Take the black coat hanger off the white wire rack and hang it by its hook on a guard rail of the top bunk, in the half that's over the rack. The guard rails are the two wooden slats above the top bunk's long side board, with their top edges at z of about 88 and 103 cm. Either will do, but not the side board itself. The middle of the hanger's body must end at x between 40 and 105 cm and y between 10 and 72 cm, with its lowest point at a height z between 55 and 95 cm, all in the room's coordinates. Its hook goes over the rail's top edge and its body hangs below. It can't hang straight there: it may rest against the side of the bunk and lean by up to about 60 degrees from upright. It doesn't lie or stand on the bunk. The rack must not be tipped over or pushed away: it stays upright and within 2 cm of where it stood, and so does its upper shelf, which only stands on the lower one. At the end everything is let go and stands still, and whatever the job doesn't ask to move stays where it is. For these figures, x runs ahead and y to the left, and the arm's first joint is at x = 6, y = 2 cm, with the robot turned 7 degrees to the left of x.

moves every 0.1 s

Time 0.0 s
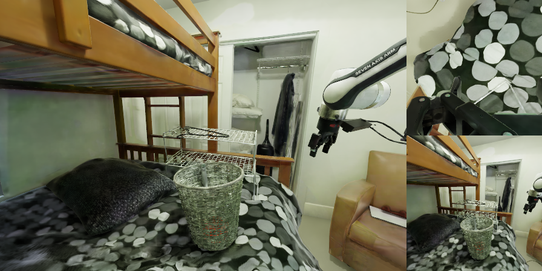C512 R627558418497598518410505457087e643458294

R491487506501499501460
R483475513502498502460
R469460523504497504460
R459449529505496505465
R451447534504495506476
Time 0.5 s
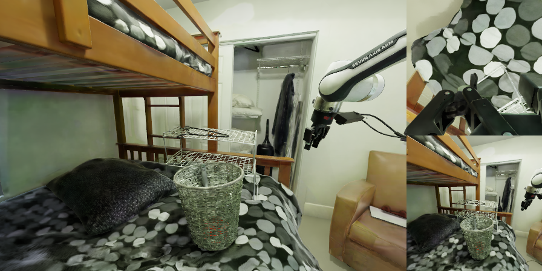C512 R619548424494597523411505454048e643458295

R448448537504495506486
R451459536503495505500
R455468535502496504500
R459475533501496503500
R470483526500497503500
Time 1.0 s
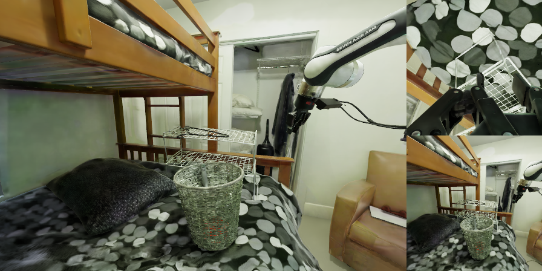C512 R603534436487595530414503450039e641457301

R470484526500497503500
R468484527501496503500
R463482530502496503500
R469485525501496503500
R467487527502496503500
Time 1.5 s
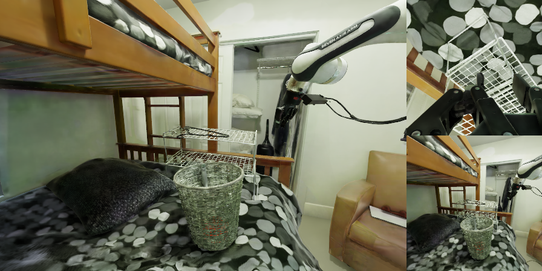C512 R592529444483593531415502447039e637457309

R465487530502496503500
R461486533503495504500
R467489529503496503500
R465491531503496503500
R463491533503496503500
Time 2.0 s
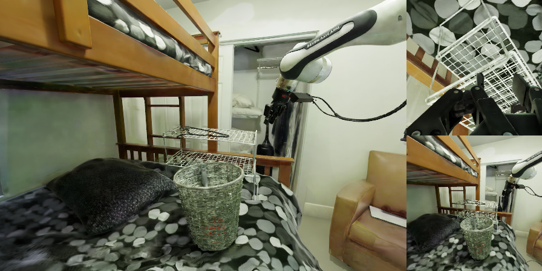C512 R582526451479592534417501445039e632457316

R459490536504495504500
R466492531503496503500
R464494532503496503500
R462495534503496503500
R458494536504496503500
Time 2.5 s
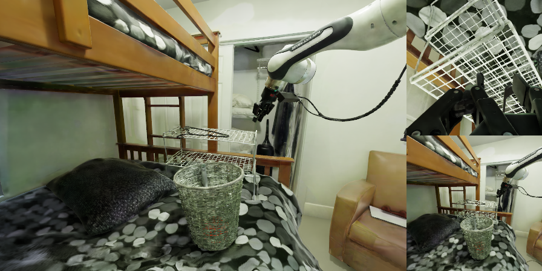C512 R570524460474590536419500442039e627459325

R465495531503496503500
R463497532503496503500
R462499534503496503500
R458499537504496503500
R464499532504496503500
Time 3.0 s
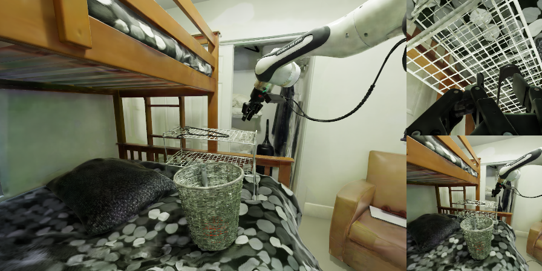C512 R558524469471588538421500439039e620463333

R463501533503496503500
R461503534503496503500
R458503537504496503500
R464502532503497503500
R463506532503497503500
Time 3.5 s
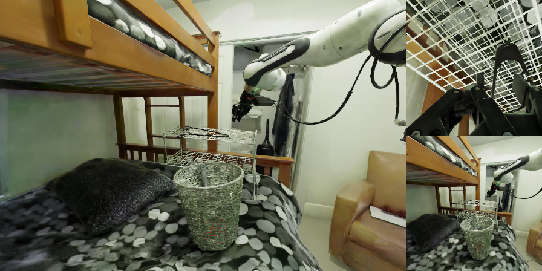C512 R546526478468586540422500437039e614469343

R461508534503497503500
R460508535503497503500
R464507531503497503500
R468509529503498503500
R472509525502498502500
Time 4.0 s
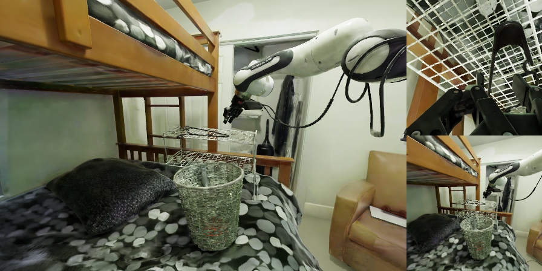C512 R536530486466585541424500435039e608476351

R476507522502499502500
R478506519
R481504517
R483503515
R485503513
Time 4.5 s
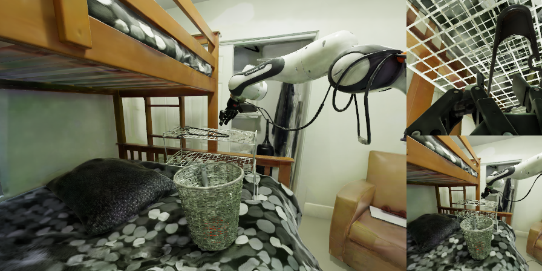C512 R531533491465584542424501434039e604481356

R486503511
R486503510
R487503509499500502500
R489502508
R491501506
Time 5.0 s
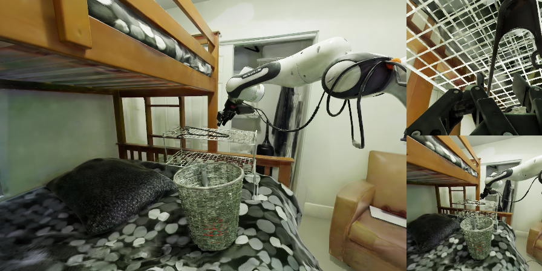C512 R529534494465583543425502434039e603484358

R493500504
R494499503
R495498502
R496499502
R498500502
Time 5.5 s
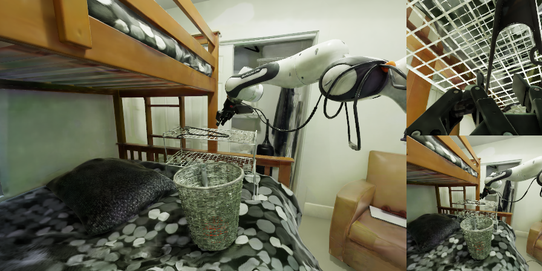C512 R527534494464583542425500434039e602486359

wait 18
R499501500
R498503502500499500500
R497504503
R496507504
R495509506
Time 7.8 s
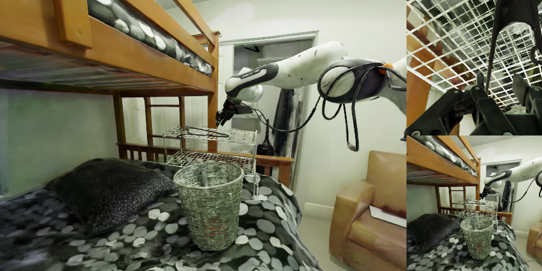C512 R526535495463584541425499434039e602487360

R495509507501498500500
R495511508
R494511509
R494509510
R494509511502498501500
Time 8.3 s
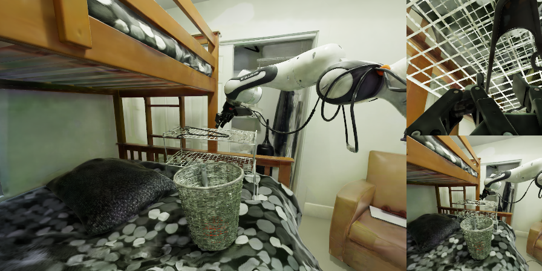C512 R526538494464584540425499434039e602488361

R494509511502498501500
R494509511503498501500
R494509511503498501500
R493510511503497501500
R494509511503497501500
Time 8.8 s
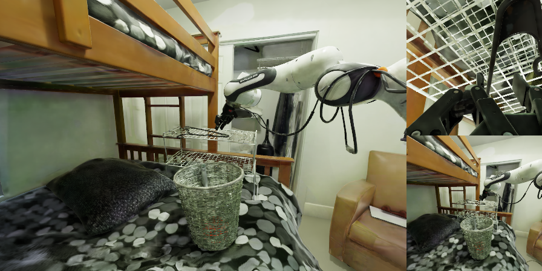C512 R526541495464585539425498434039e601489362

R494509511503498501500
R495510511504498501500
R494509511504498501500
R494510510503498501500
R495511509503498501500
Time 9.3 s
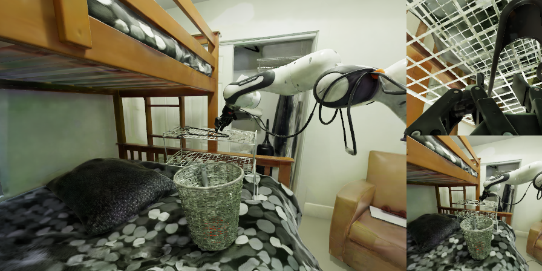C512 R525543495463584539425498434039e601490363

R496510509503498501500
R496510509503498501500
R496511508503498501500
R496510508503498501500
R496511507503498501500
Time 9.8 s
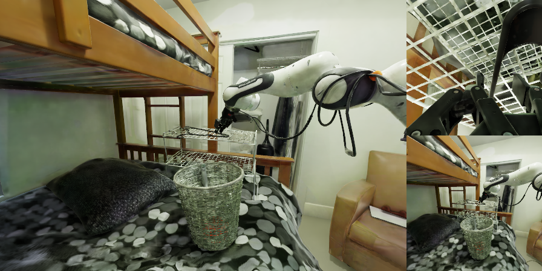C512 R525546496463584539425498434039e601491363

R497512507503498500500
R497512506503498500500
R497514505503498500500
R498517505503499500500
R498518505
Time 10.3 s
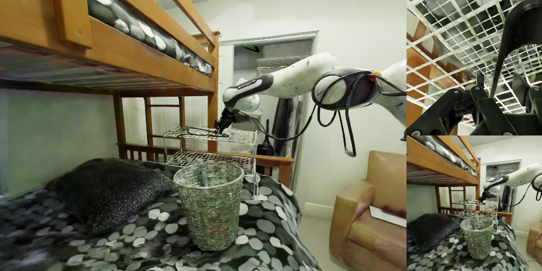C512 R525546497463584540425499434039e601492363

R500500500500500500500
R500500500
hold
hold
R500500500500500500461
R500500500500500500461
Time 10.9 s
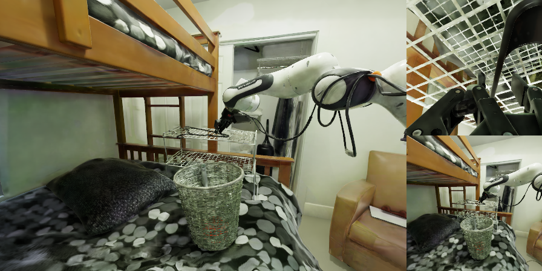C512 R525546497463583541425499434031e601492363

R500501500500500500463
R500501500500500500474
R500501500500500500484
R500500501500500500493
R500500501500500500493
R500500501500500500493
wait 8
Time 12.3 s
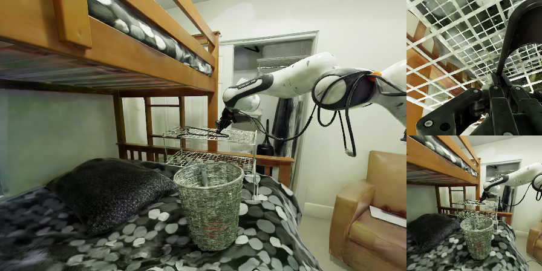C512 R525546497463584540425498434006e601491363

R503489497501501500493
R507478494502502500493
R518467484503507500493
R529459474504512500493
R538463465504516500493
R543470458505518499493
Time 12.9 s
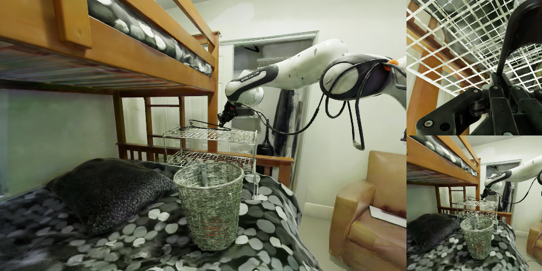C512 R530535495466582547419500441006e602484357

R546478454505518499493
R536490461503513500493
R536492460503513501493
R537491461504513502493
R541488460505515502493
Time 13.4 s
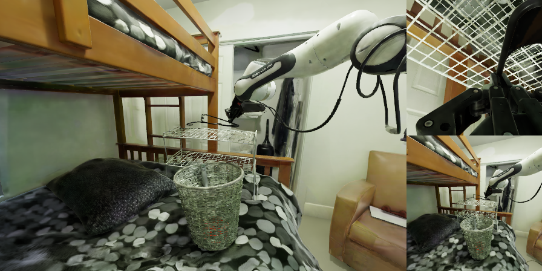C512 R542528486476579556409503458006e608471343

R530491464504511502493
R529488462504510503493
R530484462505511504493
R534481461507513505493
R526486466505509505493
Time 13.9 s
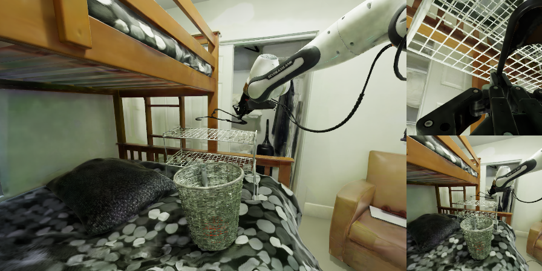C512 R554521478485576564403503474006e616464333

R528477461507510508493
R531467457509512510493
R531452456513513513493
R529442453514512515493
R519435456516509517493
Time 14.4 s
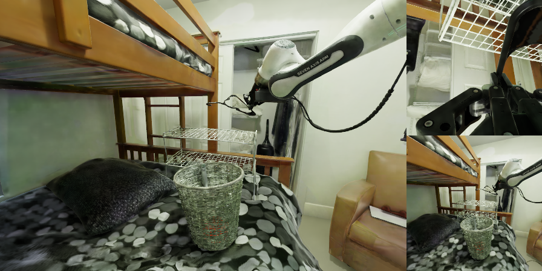C512 R566505470491565575400494493006e629458321

R511431459518507517493
R498431464520506517493
R490432468521505516493
R480433472521503515493
R475434476522503513493
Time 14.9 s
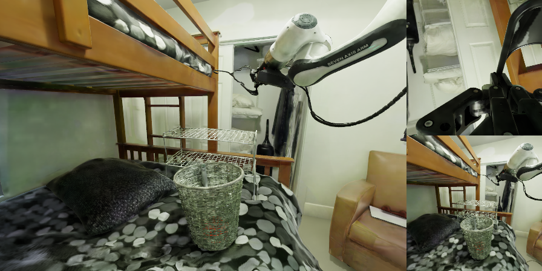C512 R567477462490543590403475501006e638457309

R470433481522503512493
R466431484523503512493
R462432487523504511493
R459432488524505510493
R454434490524506510493
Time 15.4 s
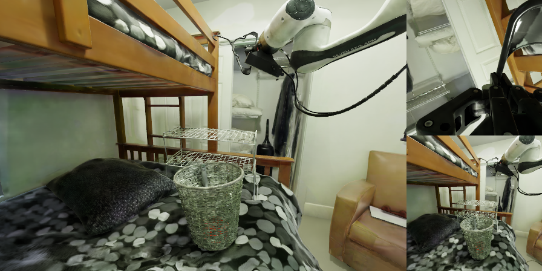C512 R558451457495514599408461501006e635457306

R449435493524506510493
R444438496523506509493
R440440497523506509493
R436444500522505508493
R432448501521505507493
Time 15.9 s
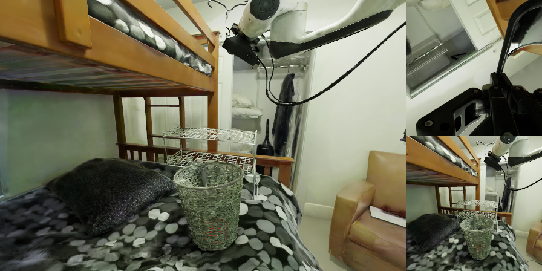C512 R544428454508487599413450500006e626457313

R440462503515502504493
R450476505510500502493
R461485506507498501493
R470488504506498500493
R473490501505498499493
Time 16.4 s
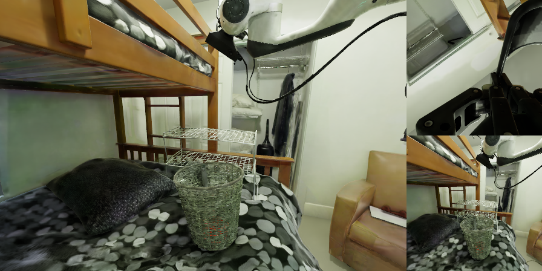C512 R533420456513479597415447500006e616460322

R473491498505497499493
R473493497505497498493
R473493497505497498493
R476495497504497498493
R478497496503497498493
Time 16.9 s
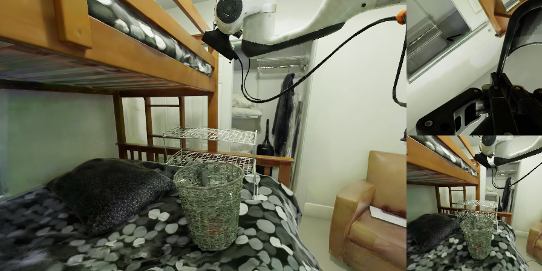C512 R531418457514477596416445499006e614461325

R480498496503497497493
R481498495503497497493
R482498495503496497493
R482498494503496497493
R485499495502497497493
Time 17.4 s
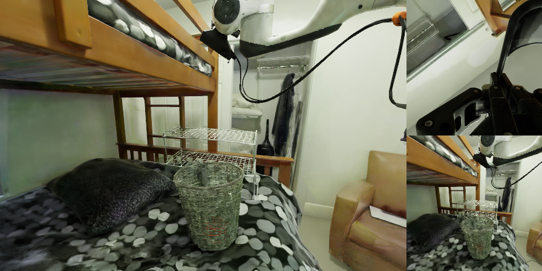C512 R528418456513475596416446497006e613462325

R489500498501497498493
R494500500
R498500501
hold
hold
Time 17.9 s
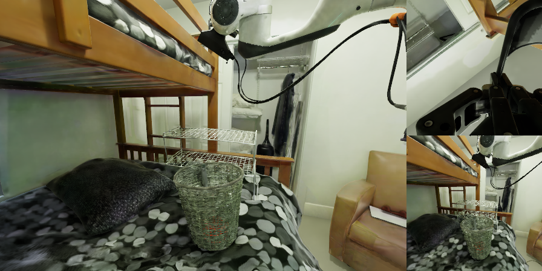C512 R525418456511474596415448495006e612462326

R502500501
hold
hold
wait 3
R491499502
R482498505
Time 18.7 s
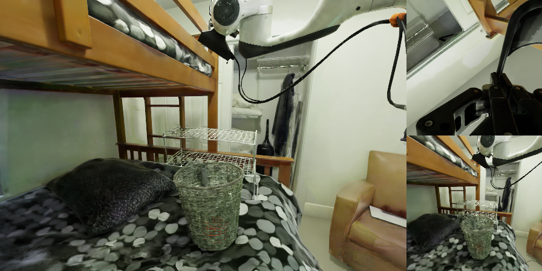C512 R525418456510474596415448495006e611463327

R473498508
R466499511
R463501513500502499494
R463502514500503499494
R465507514500504500494
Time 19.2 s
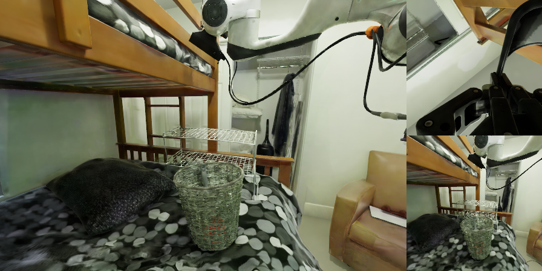C512 R515418459508474596415447493006e605467333

R468512512500505500494
R476518509500505500494
R485520505500504500494
R492519502500504500494
R497511500501503500494
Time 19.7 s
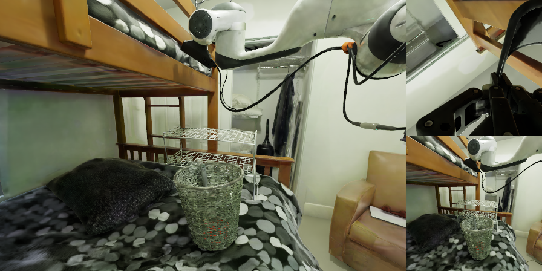C512 R508424463510475596415448495006e598472338

R500509497501503501494
R502510496
R503512495
R504514495
R505515494
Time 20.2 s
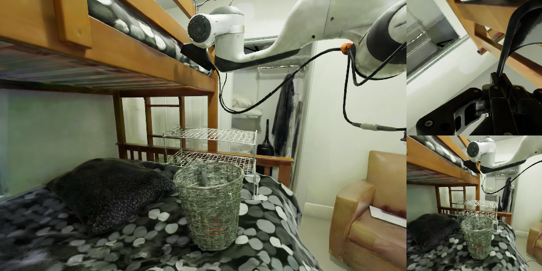C512 R507427463511474596415448495006e598473338

R506514493
R507511493
R508507492
R508505492
R508503492
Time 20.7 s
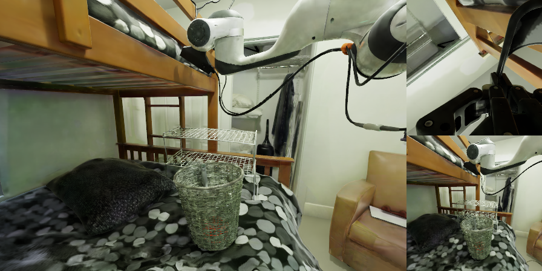C512 R507429463511475596415447496006e598472337

R507503493
R507503493
R505503494
R503503495
R501502496
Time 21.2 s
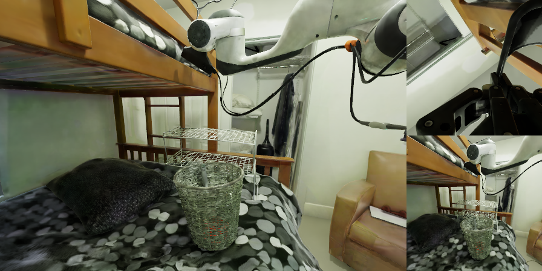C512 R509430462513474596415447497006e599471336

R500501498
hold
hold
hold
hold
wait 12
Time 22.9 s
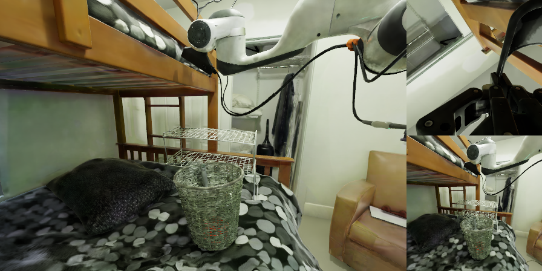C512 R509430461513474596415447497006e600470335

R499500501500500500538
R499500501500500500538
R499500501500500500536
R499500501500500500526
R499501501500500500516
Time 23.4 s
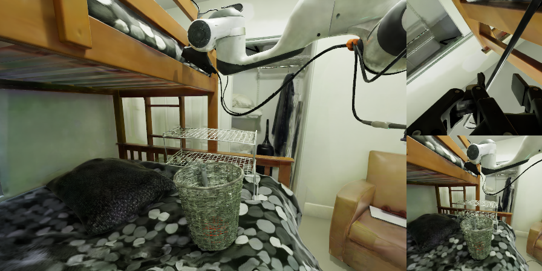C512 R509430461513474596415447497041e599470335

R499501501500500500506
hold
hold
hold
hold
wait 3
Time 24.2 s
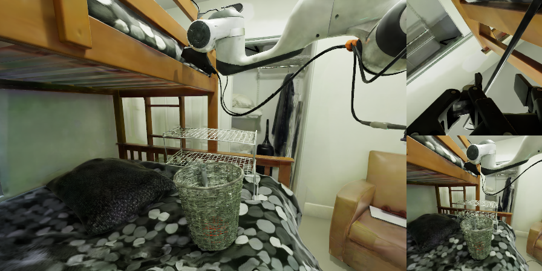C512 R509430461513474596415447497043e599471335

R499503489500500500540
R498505477500500500540
R500507463500500500540
R504508452499500500532
R508507455500500500522
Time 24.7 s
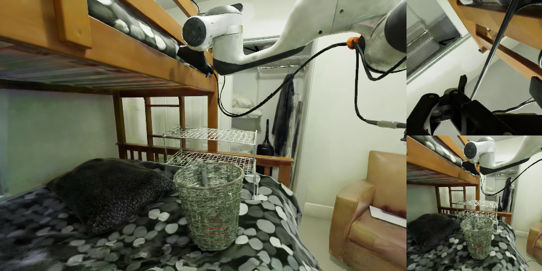C512 R505431454512474596415447496080e600469332

R515504452500500499512
R519504452
R521505453
R521506461
R521507466
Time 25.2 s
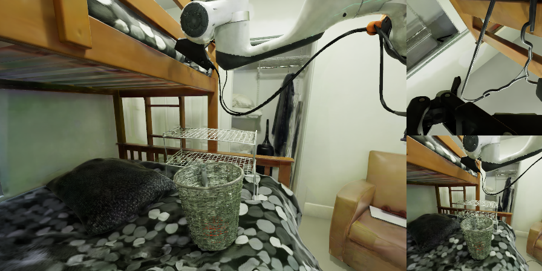C512 R506429439511472595415448494088e605464325

R521508471
R520508474
R519509477497502500500
R518509480497502501500
R518510482497502501500
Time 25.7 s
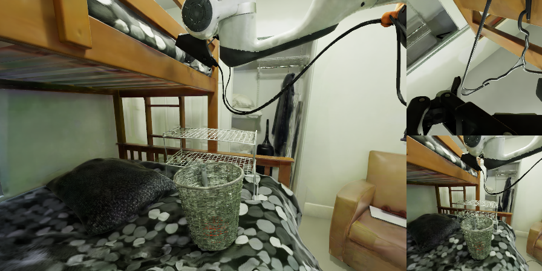C512 R508428432511471595415448494088e609462320

R517510484497501501500
R517510485497501500500
R517510485496501500500
R516510487496501500500
R515510490496502501500
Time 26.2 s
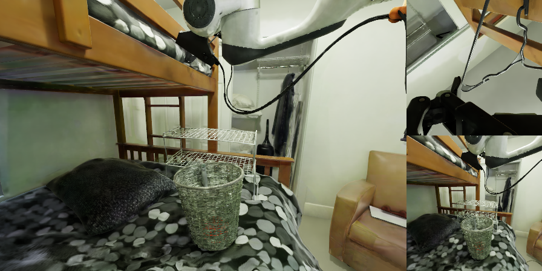C512 R508427428511471595415448494088e610461318

R515511492497502500500
R514511494497502500500
R513512495497502500500
R513510495497501500500
R512509495497501500500
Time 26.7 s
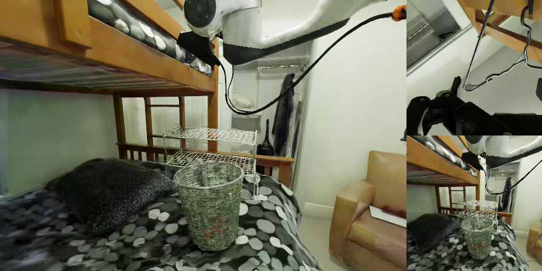C512 R510429427512472595415448496088e611461317

R509506496
R506504498
R502502500
R500501502
R499501503
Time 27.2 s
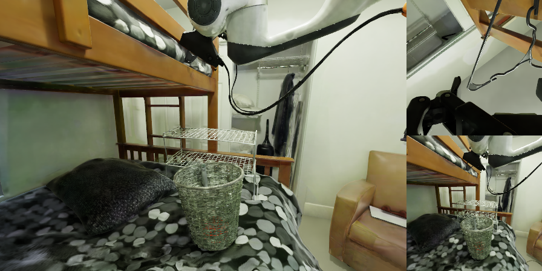C512 R512430426512474596415448497088e614460316

R498500503
R498499503
R498499502
R497499502
R497499502
R497499502
R497499502
R497499502
R497499502
R497499502
R498498501
